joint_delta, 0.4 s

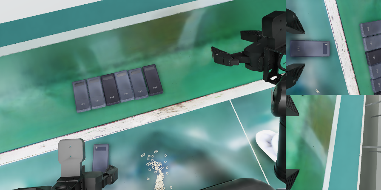R joints 5 -13 -21 -138 12 74 49, 479 -345 122, 77 21 -60, 25 -97 -2, 108. L joints -75 70 -111 -157 120 8 79, 218 126 66, 28 -7 -96, -25 -97 0, 67. Camera 150 12 743, 34 -10 -93, -28 -96 0

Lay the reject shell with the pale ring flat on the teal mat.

L490509508489504506500503
